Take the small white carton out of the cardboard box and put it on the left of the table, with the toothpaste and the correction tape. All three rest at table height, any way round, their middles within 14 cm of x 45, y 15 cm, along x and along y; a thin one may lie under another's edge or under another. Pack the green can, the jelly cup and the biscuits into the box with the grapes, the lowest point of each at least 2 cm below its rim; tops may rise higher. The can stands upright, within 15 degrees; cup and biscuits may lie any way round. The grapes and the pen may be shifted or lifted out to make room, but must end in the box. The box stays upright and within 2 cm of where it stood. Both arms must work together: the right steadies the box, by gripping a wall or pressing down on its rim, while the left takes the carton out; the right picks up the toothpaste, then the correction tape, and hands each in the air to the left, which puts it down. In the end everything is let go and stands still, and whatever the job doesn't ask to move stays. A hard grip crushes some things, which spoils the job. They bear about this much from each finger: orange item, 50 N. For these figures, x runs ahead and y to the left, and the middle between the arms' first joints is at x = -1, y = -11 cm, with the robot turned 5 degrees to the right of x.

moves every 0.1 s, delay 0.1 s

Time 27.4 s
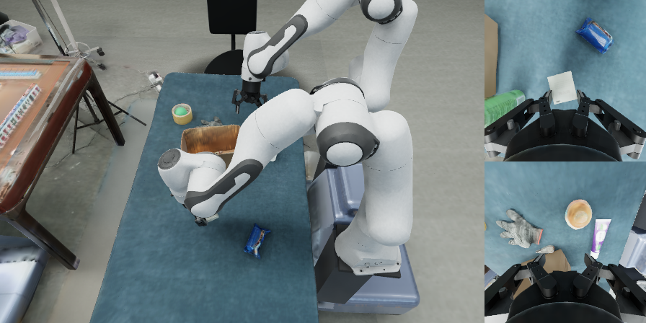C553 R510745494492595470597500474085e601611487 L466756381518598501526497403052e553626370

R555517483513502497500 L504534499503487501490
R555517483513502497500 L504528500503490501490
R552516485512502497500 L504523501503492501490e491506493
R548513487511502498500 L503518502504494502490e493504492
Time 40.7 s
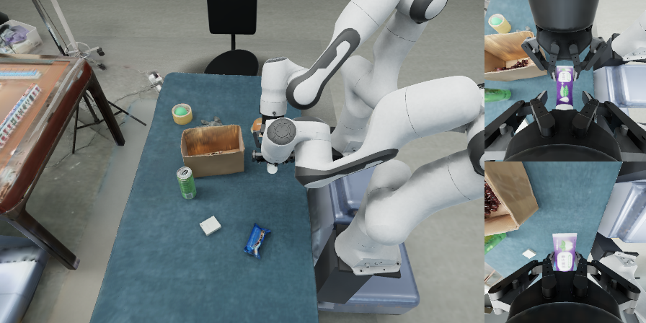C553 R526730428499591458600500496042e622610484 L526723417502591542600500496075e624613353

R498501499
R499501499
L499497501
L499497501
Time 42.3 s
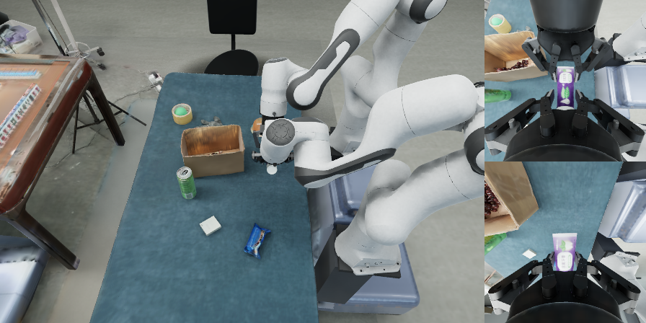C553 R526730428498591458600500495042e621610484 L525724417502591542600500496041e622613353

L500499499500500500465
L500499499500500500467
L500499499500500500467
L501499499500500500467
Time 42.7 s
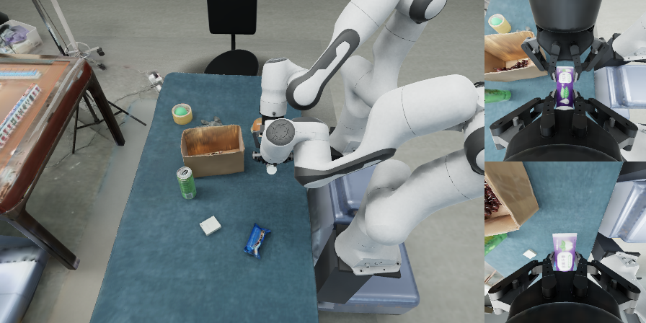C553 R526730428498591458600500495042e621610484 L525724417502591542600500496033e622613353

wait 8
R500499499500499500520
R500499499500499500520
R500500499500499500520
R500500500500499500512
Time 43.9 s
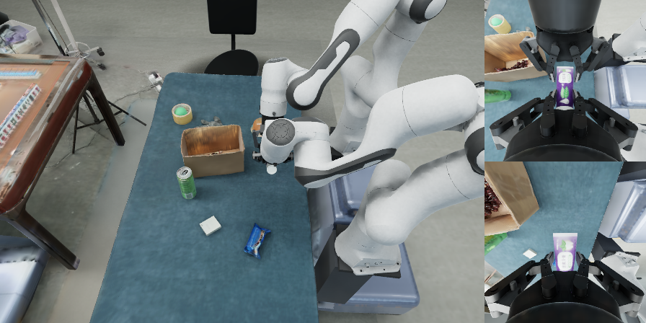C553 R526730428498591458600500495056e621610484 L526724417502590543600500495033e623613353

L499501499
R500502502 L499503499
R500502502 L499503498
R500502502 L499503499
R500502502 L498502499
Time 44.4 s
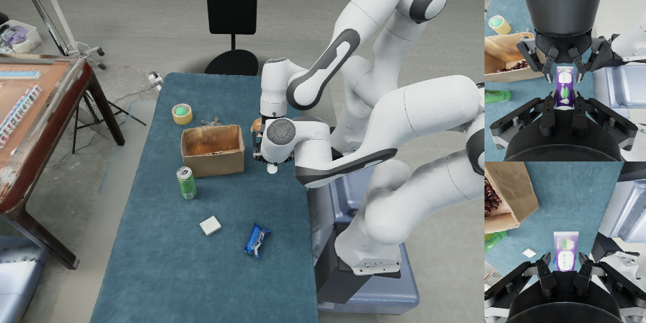C553 R526730427498590457600500496062e621610484 L526723418502590543600500495033e623613353

R500501502 L498502499
R500501502 L498501499
R500501502 L498501499
R500501502 L498501499
R500490510 L498501499
R500479518 L498501500
R497472529500497500500 L495503488
R494466539499493501500 L491504477502500500490
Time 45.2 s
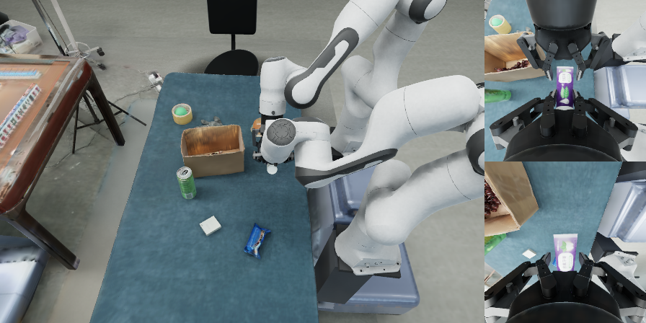C553 R526729429500590457600498496062e621610484 L526723417502590543600500496033e623613353

R495467538499492501500 L490505473
R492475540499489501500 L489506464503502500490
R491485540499487501500 L489507460503502499490
R488492541499484501500 L488507456504503499490
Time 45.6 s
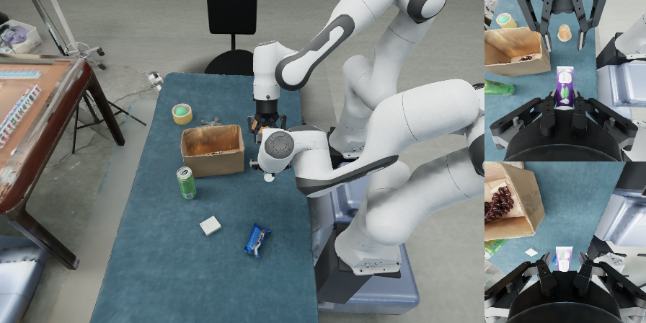C553 R523722440504589454600498504062e623610486 L522724409500589546600501498033e623613352

R485497543499483500500 L487508454504503499490
R482501543500482499500 L487509454504504498490
R479504543500482498500 L487510455504504498490
R483505531502487498500 L490508470503504498490
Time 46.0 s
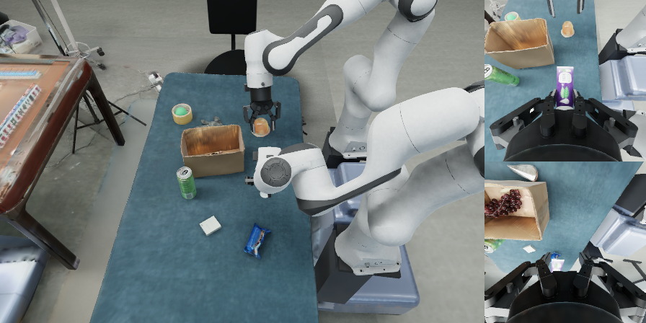C553 R520720451510587451598501520062e620610487 L518726395499587550600502499033e621613352

R483506531502487498500 L487507470503504498490
R483506533502485498500 L484507468503504498490
R482504539501482498500 L481509462504504498490
R485503533501487498500 L484507469503504497490
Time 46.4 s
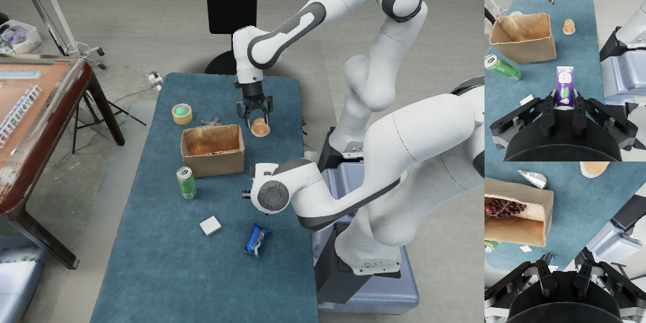C553 R515721459517585451594501534062e610610487 L516728385499584554600502499033e617612351

R484503535502487498500 L483511468503504497490
R484504537502485498500 L481513467504504497490
R483503541501482497500 L479516462505505497490
R486502533502487497500 L482513471504504498490
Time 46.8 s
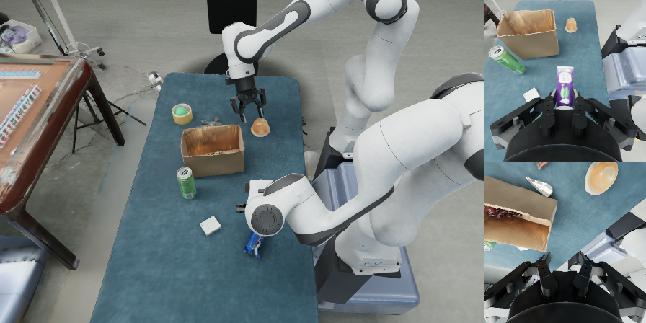C553 R511722468524584451589502546062e601611486 L512731375499582557600502499033e609611351

R483505535502487497500 L480516471504504498490
R482507536502485498500 L478519472505504498490
R480507539502482498500 L475521470507503498490
R475511541502481497500 L470527469509502498490
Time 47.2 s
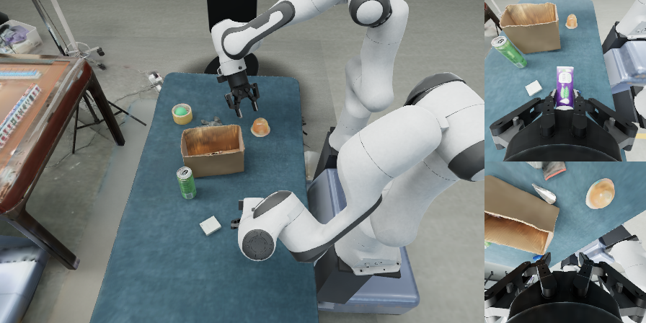C553 R507723477530582452582503557062e591614486 L508735365501581559600501498033e598610351

R471514540501481497500 L468533470509502498490
R469518538501481497500 L466537472509503498490
R466524531502482497500 L466540477509503498490
R464529525503483496500 L465542480509503499490
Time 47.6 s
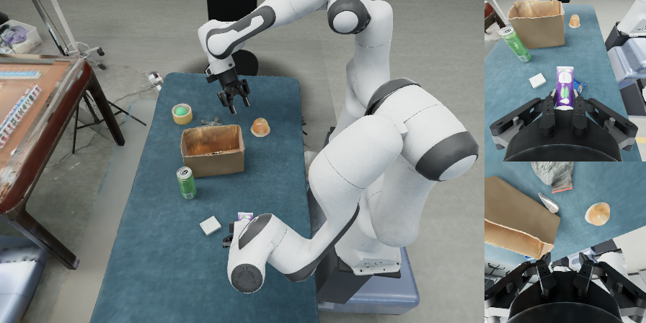C553 R500727486538580455571506570062e577620486 L502743356501576565600500498033e580613351

R462531519503483496500 L465542481509503499490
R471522514503487497500 L472531487508502500490
R471523510503489497500 L474530490507502500490
R470523507503489498500 L475529492508502501490
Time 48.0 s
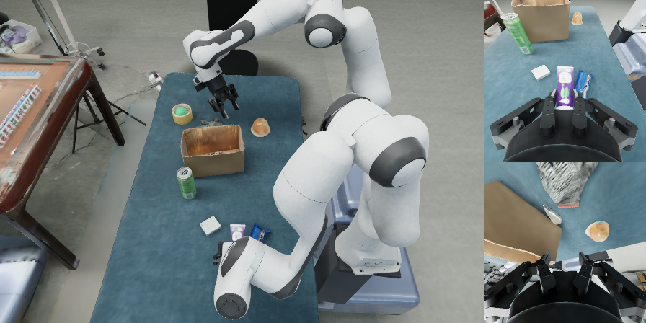C553 R490737489546579459561506579062e563630485 L495754350503572569600499497033e561620351

R467525505503489498500 L474531493508502501490
R473518505504491499500 L478524495507502501490
R476522504504492499500 L482524498506502501490
R480523503504493499500 L486522502505502501490
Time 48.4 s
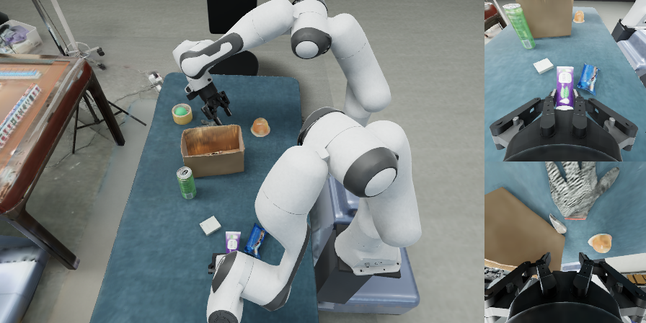C553 R483745488549578461554507584062e554639485 L491762346503570572600498497033e551627350

R482522503504494499500 L488519504505501501490
R484520503504495499500 L489516505504501502490
R488516504504496499500 L490515505504501502490
R491512504504496499500 L490513505504501502490
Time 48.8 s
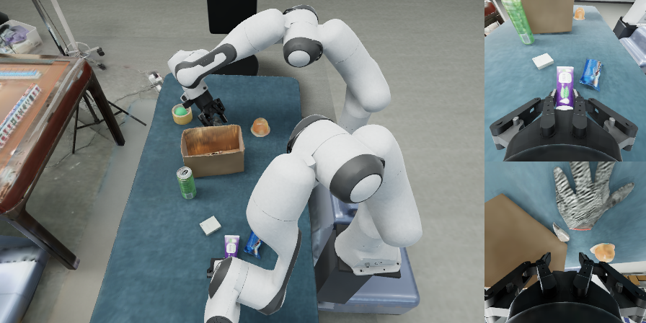C553 R479753487551577463551507586062e548646485 L490767346504569572600498496033e546631349

R493509505504497500500 L490512505504501502490
R494506505505498500500 L490511504504501502490
R494504505505498500500 L490510504503501502490
R494504504505498501500 L490510504503501502490
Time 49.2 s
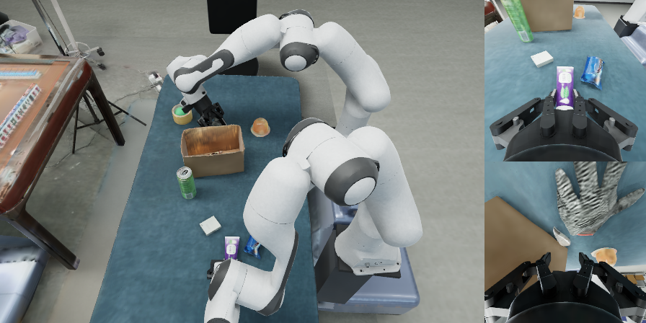C553 R478757486553577463550507587062e546650485 L490770346505569573600498496033e544633349

R494505504505498501500 L490510505503500502490
R493505504505499501500 L490509505503500502490
R493504505505499502500 L491508505503500503490
R492502506505499502500 L491506504503501503490
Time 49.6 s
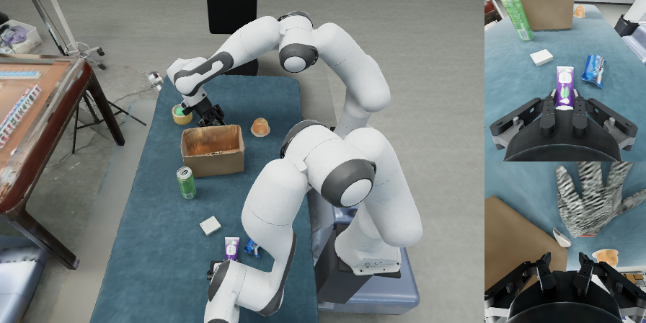C553 R479759485553576463549507587062e546651485 L490772346505568573600497496033e543634349

R492500506505499502500 L490505504503501503490
R493498506505499502500 L490504504503501502490
R493498506505499502500 L490504504503500502490
R493498506505499502500 L492504504
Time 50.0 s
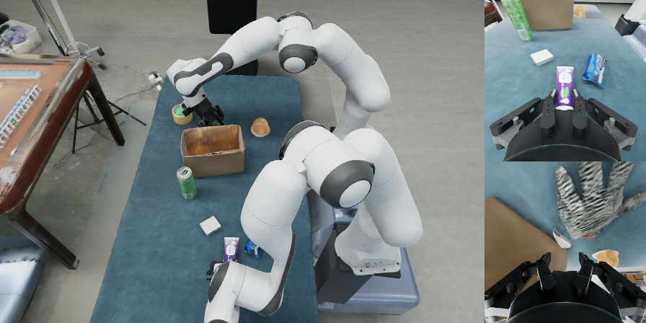C553 R479760485553576464549507587062e545651485 L489772346504568573600499496033e542635348

R494497506505499501500 L496503503
R496497504504500500500 L498501501
R498498502
hold
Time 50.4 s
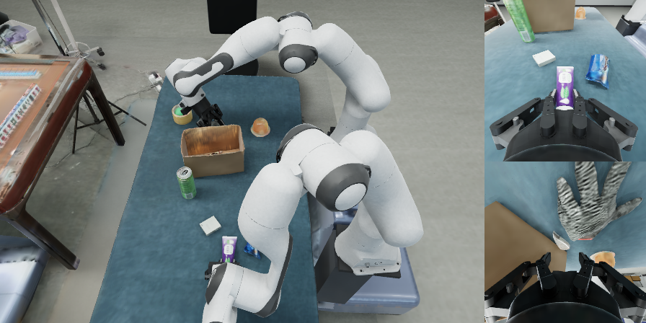C553 R477760486552579467548505588062e545651485 L488773347504566575600500496033e541636348

hold
hold
hold
R498511494499501500482 L501500500499500500532
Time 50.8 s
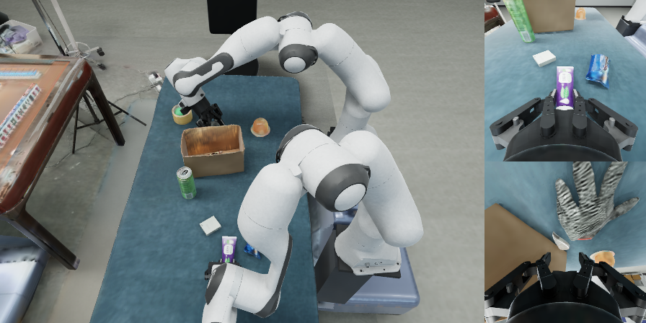C553 R477759487552579468549504587062e545652485 L487773347503566575600500496033e541636348

R494521488499502500482 L501500500499500500532
R493527482499503500484 L501500500499500500532
R492529478499504500500 L501500500499500500526
R493522478499503500500 L501488500499500500515
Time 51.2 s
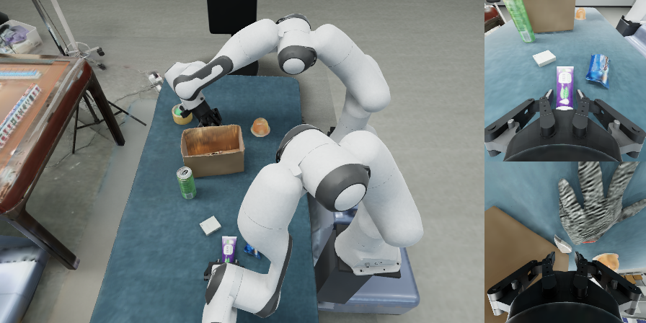C553 R476764484552579468549503587044e544653485 L487773347503566575600500496056e541636348

R494514478499503500500 L501476500
R495506486498502501500 L502461497
R496502493498502501500 L504451494
R497501498498502501500 L509448493
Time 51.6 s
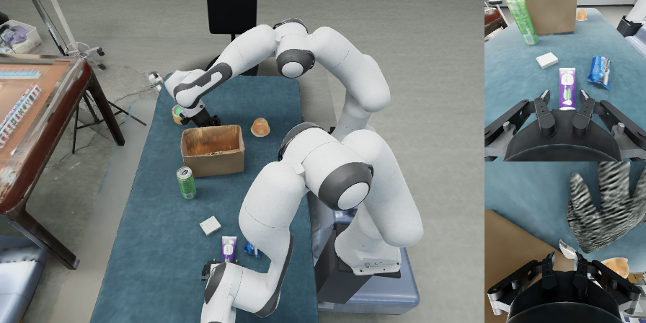C553 R476769480553579468550502587044e543656484 L485769346502566575600502496065e543634348

R497501498498502501500 L513458495
R498503499498502501500 L517466497499501497500
R498505499498502501500 L519473499499502496500
R499506499 L519476499500502496500
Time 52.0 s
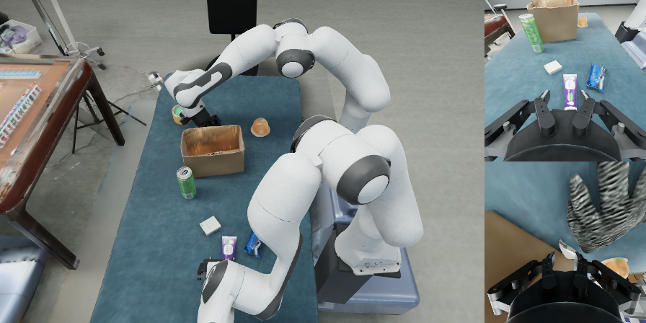C553 R476769480553579468550502586044e543656484 L484758343500566575600503497065e548629347

R500507499 L518478499500502496500
R500507499 L517480499499502496500
R500506499 L517481499499502496500
R501508498 L517485501499501496500
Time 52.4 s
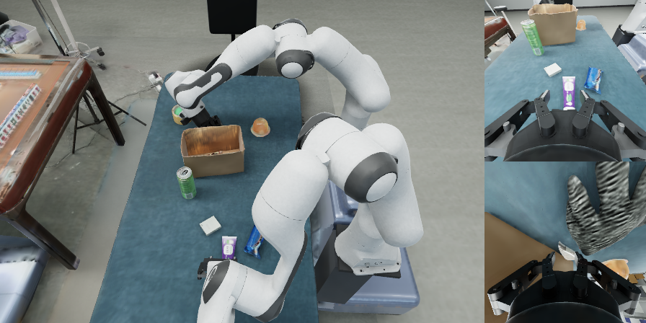C553 R476770481553579468551502586044e543657484 L484754342500566575600503497065e551627347

R501509498498501501500 L517488502499501496500
R502511497498501501500 L517491502499501496500
R502510497497501501500 L517493502499502496500
R502508497497501501500 L516493502499502496500
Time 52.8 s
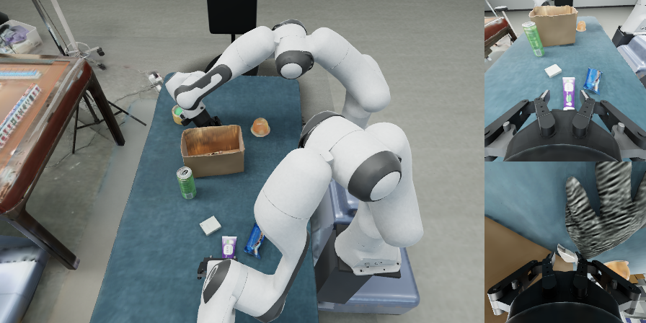C553 R476772481553579468551501586044e542657485 L485752342500566575600503497065e552626347

R501506497497501501500 L516493502499502496500
R501505497497501501500 L513493502
R501505497497501501500 L509494502
R501505497497501502500 L505496502
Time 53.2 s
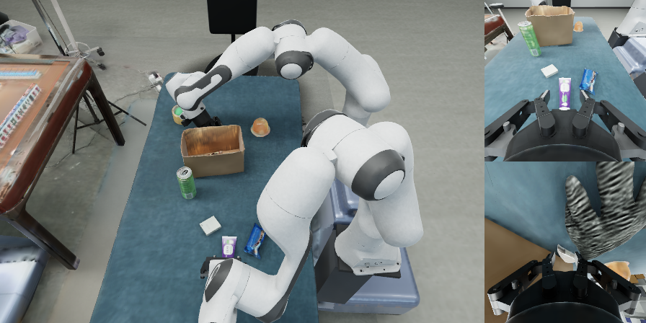C553 R476772481553579467551502586044e542657485 L488751342503566575600500496065e554625347

R501505498 L501499502
R502504500
R502502501 L499503500
L499503499
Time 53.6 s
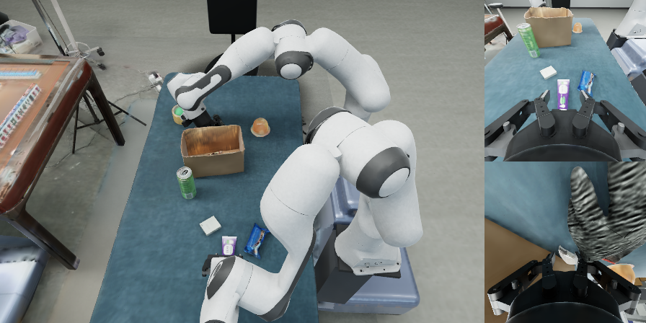C553 R476774480551578465552505585044e542658485 L489750343504566575600499495065e555624348

L499503498
R500498499 L499503498
R500497499 L498503498
R500497499 L498503498
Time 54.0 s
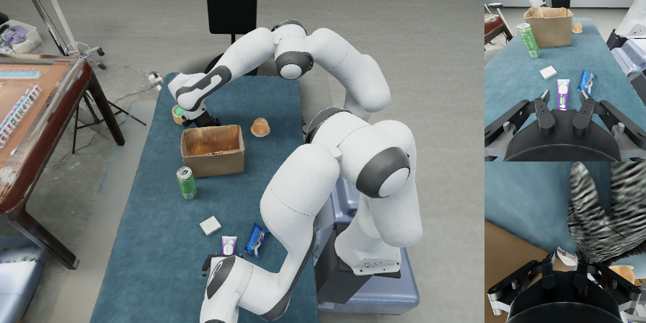C553 R476774481551579465552505586044e542658484 L489750343504566575600499495065e555624348

R500497499 L498503498
R500497499 L498503498
R500497499 L498503498
R500497499 L498503498
R500497499 L498502498
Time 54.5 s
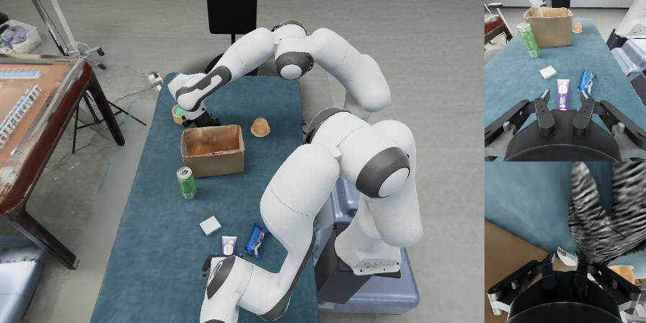C553 R476774481551579465551504586044e542658484 L489750343504566575600499495065e555624348

R500497499 L498501499
R500497499 L498500499
R500497499 L498500499
R500497499 L498500499
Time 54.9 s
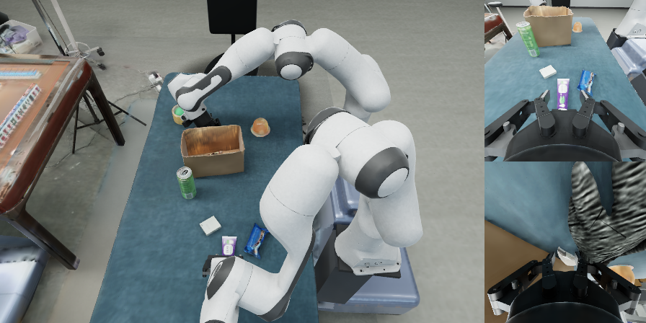C553 R476774481551579465551504586044e542658484 L489750343504567574600499496065e555624348

R501497499
R501498499
R501499500
R502499500
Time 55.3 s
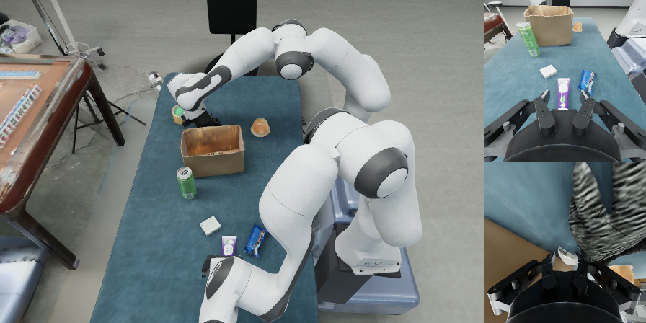C553 R476774481551579465551505586044e542657484 L489751343504567574600499495065e554624348

R502499500
R502499500
R502499500
hold
hold
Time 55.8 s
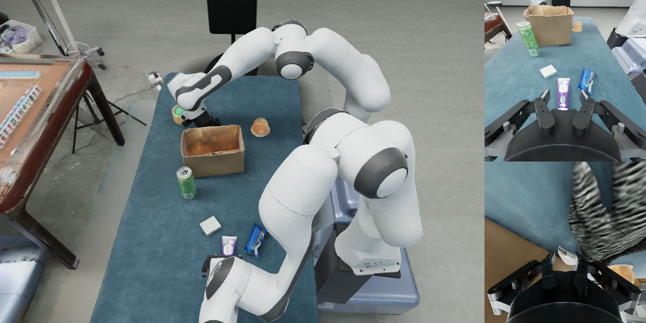C553 R476773480551579465551505586044e542657484 L489751343504567574600499495065e554624348

hold
hold
hold
hold
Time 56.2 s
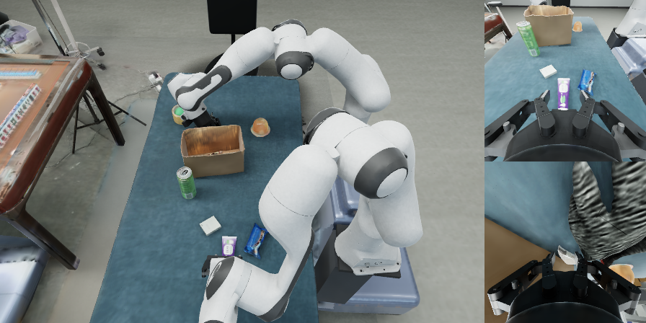C553 R476773480551579465551505586044e542657484 L489751343504567574600499495065e554624348

hold
hold
hold
hold
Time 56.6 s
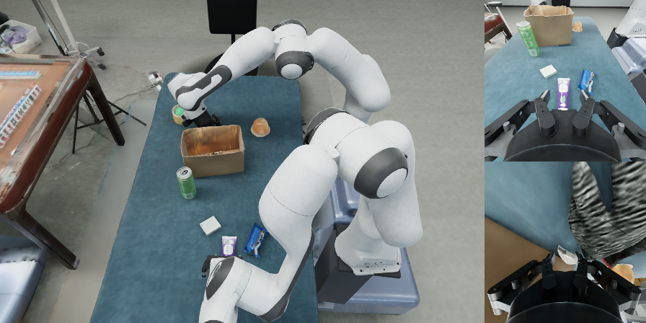C553 R477773480551579465551505586044e542657484 L489751343504567574600499495065e554624348

hold
hold
hold
hold
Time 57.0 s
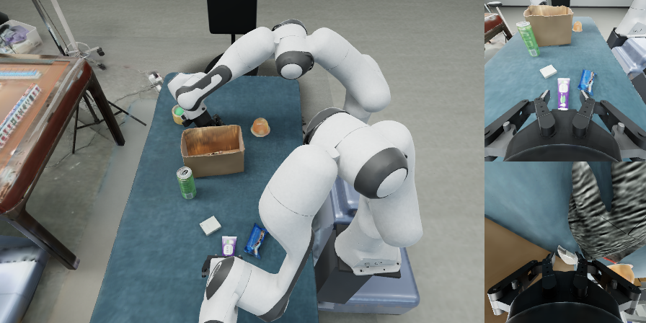C553 R477773480551579465551505586044e542657484 L489751343504567574600499495065e554624348

hold
hold
hold
hold
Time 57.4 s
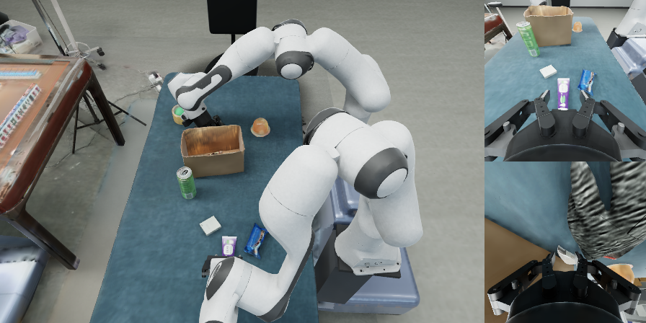C553 R477773481551579465552504586044e542657484 L489751342504567574600499495065e554624348

R500500499500500500460 L499499501500500501510
R500500499500500500460 L499500501500500501510
R500500499500500500460 L499500501500500500510
R500501499500500500475 L499500500
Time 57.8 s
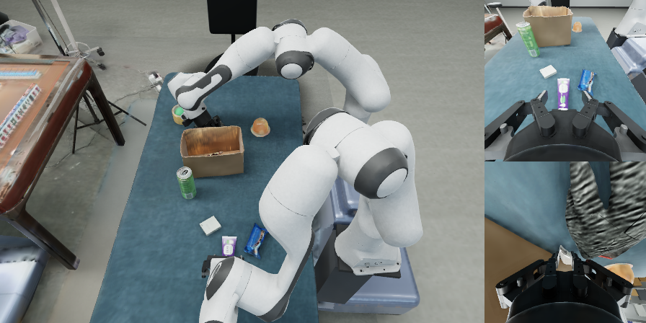C553 R476773481551579465552505585023e542657484 L489750343504567574600500495074e554624348

R501502500501500499480 L500500500
R501501500501500499481
R502491505500500499481
R503482510
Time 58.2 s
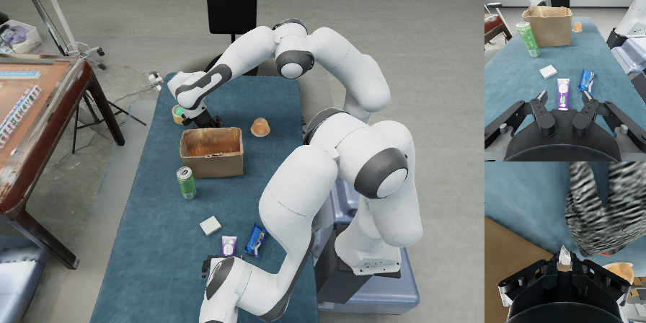C553 R476772481551579465552504585019e543656484 L489751343504567574600500495075e554624348

R508470516501504500490
R513460522502507500490
R515463521502508500490
R522461521502512500490
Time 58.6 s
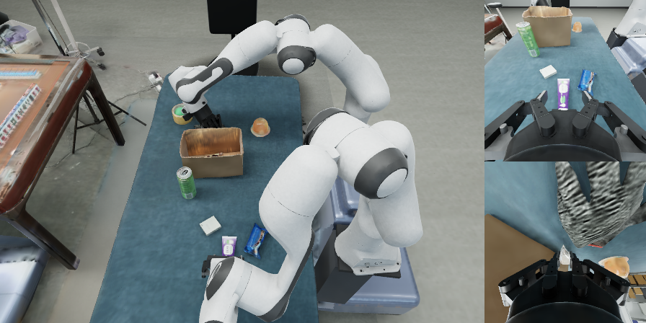C553 R477766484550578463556504583019e545652486 L489751343504567574600500495075e554624348

R526462521503516500490
R524469517502515501490
R526469514502518502490
R528469511503521503490
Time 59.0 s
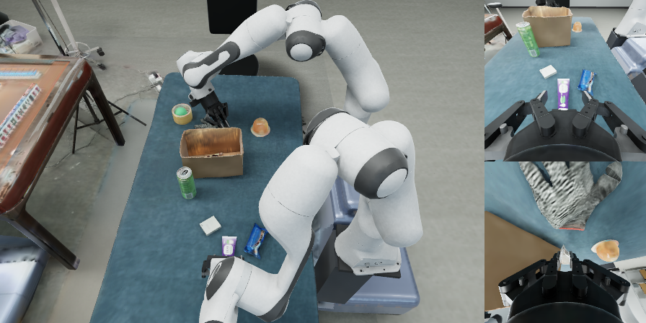C553 R484756490546579458566501575019e552642488 L489751343504567574600500495075e554624348

R523476507502518502490
R527475502502519503490
R530474498503522503490
R523480498503517503490
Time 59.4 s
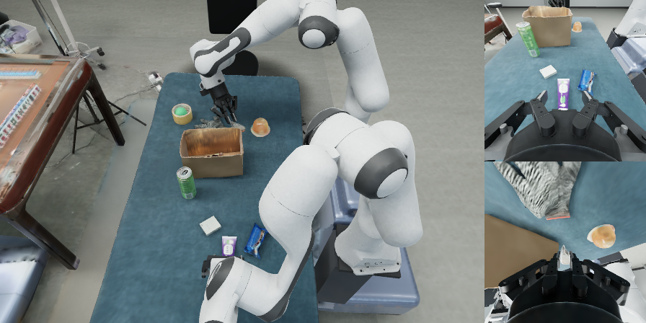C553 R492749492538579453579499561019e562631489 L489751343504567574600500495075e554624348

R529479493503518503490
R531478488503520503490
R525482489503518503490
R529481485503519504490 L506492510498500500500
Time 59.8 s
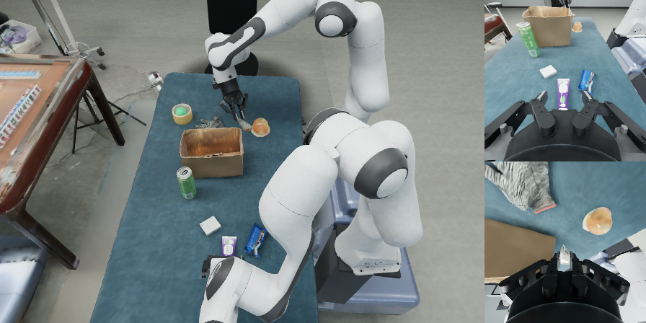C553 R500744490529581449589497546018e573622489 L489751343504567574600499495075e555624348

R531480483503520504490 L512484520496500501500
R527482484502518504490 L514481522495500501500
R527482482502517504490 L521474530493500501500
R525482481502517504490 L527470533491501501500
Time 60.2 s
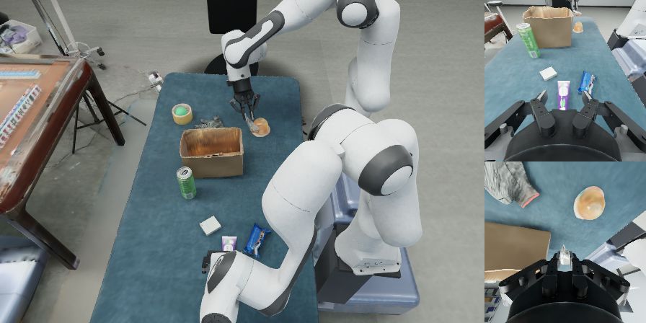C553 R510740486520582447595496530018e588615488 L489748346504568573600499496075e558622349

R523482479502518504490 L531467536490501501500
R516484483501514504490 L528472530492501502500
R515484478501514504490 L529472531493501502500
R514484473502515504490 L530474531492501502500
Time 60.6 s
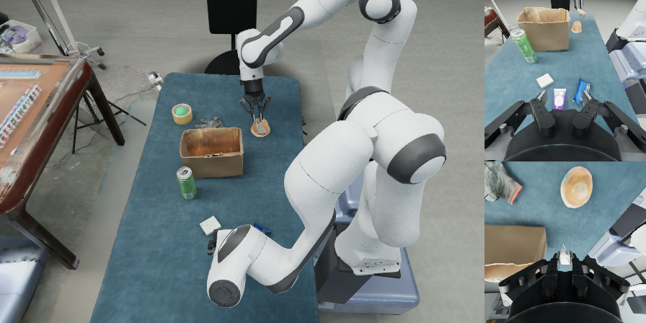C553 R518737481512584447599496516018e602611488 L494741355504573568600499496075e572615352

R515484468502517504490 L532473533491501501500
R512485472502513504490 L527478528492501502500
R510485468501512505490 L527477530493501502500
R507485464501513505490 L528478532492501502500
